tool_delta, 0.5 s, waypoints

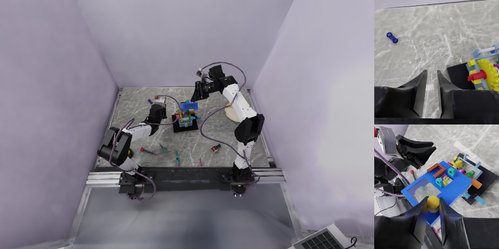R 47 660 590, -79 57 21, 57 57 59, 20. L -150 798 613, 11 33 94, 99 0 -11, 19. Camera 937, 1 85 53, 100 -2 0

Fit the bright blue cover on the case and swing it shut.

R510516541492499497480 L492503499497499502501
